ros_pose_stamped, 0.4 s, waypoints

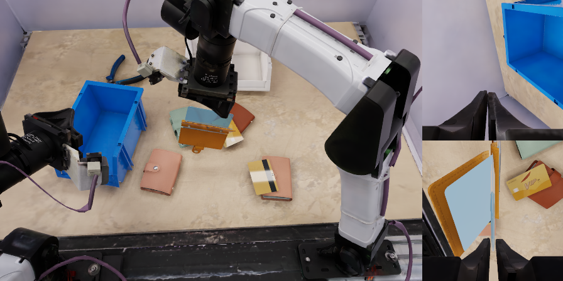R 255 -49 211, 1 15 -99, 99 -12 -1, 6. L 235 233 233, 78 -45 -43, -37 21 -90, 0. Camera -119 -15 702, 53 -2 -85, -4 -100 0
right_pose: {position: {x: 0.2551, y: -0.0493, z: 0.2109}, orientation: {x: -0.745, y: -0.663, z: -0.054, w: 0.052}}
right_gripper: {position: 0.0057}
left_pose: {position: {x: 0.2349, y: 0.2334, z: 0.2330}, orientation: {x: -0.422, y: 0.733, z: -0.464, w: 0.266}}
left_gripper: {position: 0.0000}

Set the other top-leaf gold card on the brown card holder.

right_pose: {position: {x: 0.2542, y: -0.0504, z: 0.2095}, orientation: {x: -0.743, y: -0.665, z: -0.051, w: 0.052}}
right_gripper: {position: 0.0000}
left_pose: {position: {x: 0.2350, y: 0.2339, z: 0.2331}, orientation: {x: -0.422, y: 0.732, z: -0.463, w: 0.267}}
